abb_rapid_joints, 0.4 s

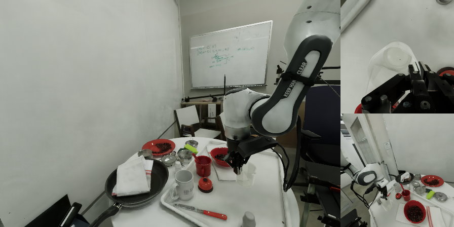R joints 3 17 -1 -142 -9 155 52, 458 11 130, -5 -7 -100, 66 75 -9, 4. Camera 396 562 527, 55 -80 -25, -83 -55 -7
MoveAbsJ [3.4,17.1,-1.2,-142.2,-8.7,155.3,52.5], vmax, fine, tool0;
g_MoveTo 4.0;

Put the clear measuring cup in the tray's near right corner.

MoveAbsJ [3.2,16.5,-1.1,-142.4,-7.7,155.0,51.2], vmax, fine, tool0;
g_MoveTo 0.3;
